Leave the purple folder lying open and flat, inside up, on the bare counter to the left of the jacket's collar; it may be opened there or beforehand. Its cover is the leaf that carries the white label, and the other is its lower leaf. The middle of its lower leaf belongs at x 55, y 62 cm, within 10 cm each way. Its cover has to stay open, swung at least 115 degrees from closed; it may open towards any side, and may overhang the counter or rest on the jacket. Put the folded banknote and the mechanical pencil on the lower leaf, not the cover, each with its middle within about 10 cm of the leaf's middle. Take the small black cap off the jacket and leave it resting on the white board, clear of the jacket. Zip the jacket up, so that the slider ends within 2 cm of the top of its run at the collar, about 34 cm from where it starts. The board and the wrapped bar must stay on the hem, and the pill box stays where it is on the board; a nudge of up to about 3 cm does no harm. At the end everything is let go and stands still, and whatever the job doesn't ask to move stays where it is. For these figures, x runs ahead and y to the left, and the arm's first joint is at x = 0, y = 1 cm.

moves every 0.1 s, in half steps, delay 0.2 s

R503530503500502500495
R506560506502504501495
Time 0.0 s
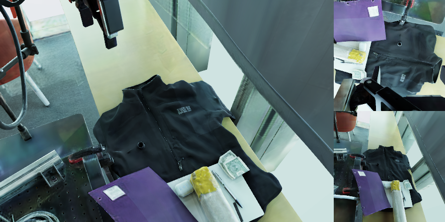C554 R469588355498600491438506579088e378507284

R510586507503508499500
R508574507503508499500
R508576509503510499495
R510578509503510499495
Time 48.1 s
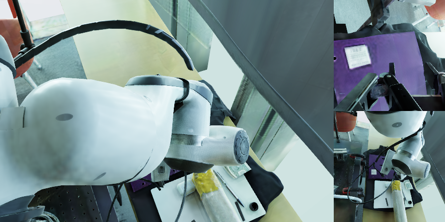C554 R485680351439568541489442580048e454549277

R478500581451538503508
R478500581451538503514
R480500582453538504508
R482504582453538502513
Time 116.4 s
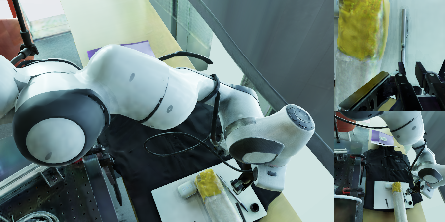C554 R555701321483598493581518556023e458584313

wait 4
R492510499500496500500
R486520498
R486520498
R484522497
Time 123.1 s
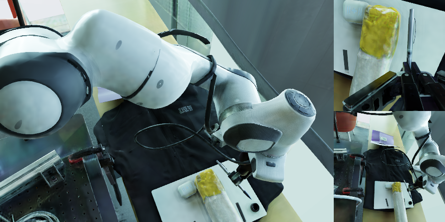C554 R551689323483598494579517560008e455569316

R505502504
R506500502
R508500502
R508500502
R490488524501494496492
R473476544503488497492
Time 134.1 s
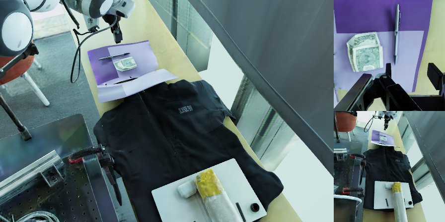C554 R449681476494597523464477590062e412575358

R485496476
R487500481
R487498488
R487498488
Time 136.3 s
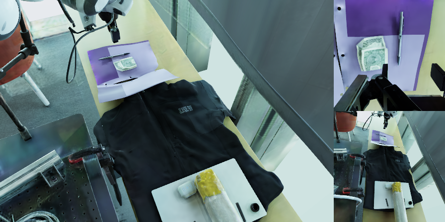C554 R448677471493597523463476590066e411565355

R502504501
R502504501
hold
hold
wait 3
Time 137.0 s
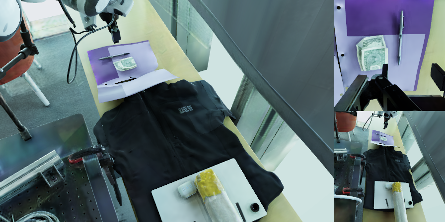C554 R448677471493597523463476590066e411566355

hold
hold
hold
hold
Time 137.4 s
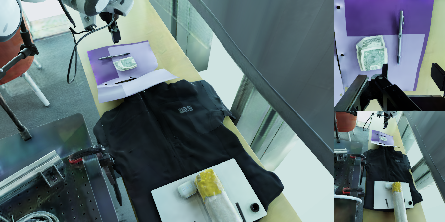C554 R448677471493597523463476590066e411566356

done
